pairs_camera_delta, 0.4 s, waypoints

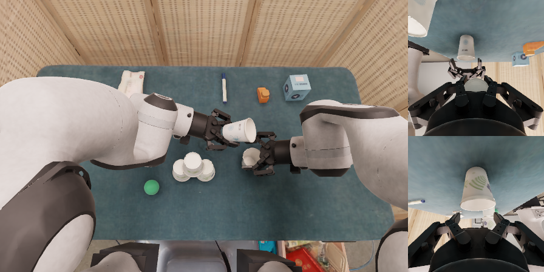R 140 62 767, -81 10 57, -16 91 -38, 85. L 98 0 726, 93 26 27, 15 -92 36, 45. Camera 835, 2 -36 -93

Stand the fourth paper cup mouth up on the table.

R: position x=+52 y=-64 z=-91 rotation rx=+0.9 ry=+0.0 rz=+0.3 grip=-1 | L: position x=+0 y=+0 z=+0
